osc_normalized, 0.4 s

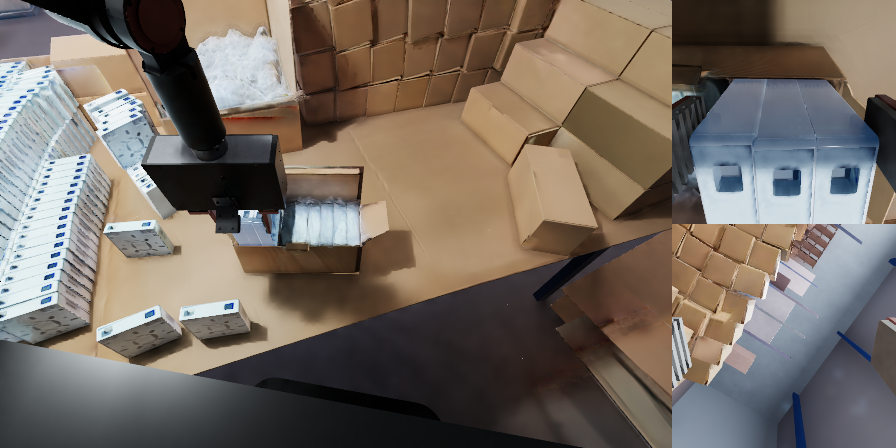R 434 -444 467, 77 63 -11, -27 47 84, 70. L 374 186 159, 12 1 -99, -17 98 -1, 59. Base. Head 10 52. Camera 105 9 539, 61 9 -79, 16 -99 1

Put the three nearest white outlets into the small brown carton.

[0.000, 0.000, 0.000, 0.000, 0.000, 0.000, -1.00, 0.018, 0.004, -0.036, -0.010, 0.056, 0.002, 0.46, 0.000, 0.000, 0.000, 0.000, 0.000]
